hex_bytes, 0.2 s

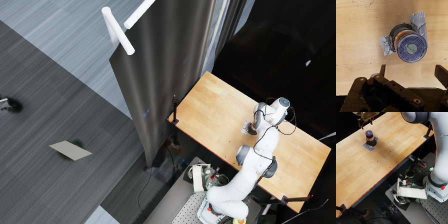R 725 1690 622, 0 100 0, -75 0 66, 85. Camera 1870, 0 93 38, 100 0 0

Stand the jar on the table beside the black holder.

87882D86B800800800000
